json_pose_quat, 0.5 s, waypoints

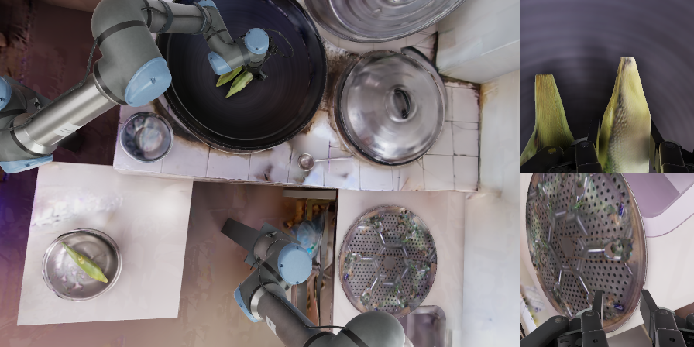R -99 -902 418, 65 -16 -74, -72 19 -67, 34. L 568 -84 215, 9 -17 -98, -20 -97 15, 40. Camera 3 2 1551, 17 -23 -96, 47 -83 28
{"right": {"position": [-0.099, -0.902, 0.418], "rotation": [0.224, -0.572, 0.737, -0.281], "gripper": 0.034}, "left": {"position": [0.568, -0.084, 0.215], "rotation": [0.082, 0.991, -0.097, 0.053], "gripper": 0.040}}

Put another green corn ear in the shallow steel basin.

{"right": {"gripper": 0.035}, "left": {"position": [0.567, -0.082, 0.239], "rotation": [0.082, 0.990, -0.098, 0.052], "gripper": 0.000}}
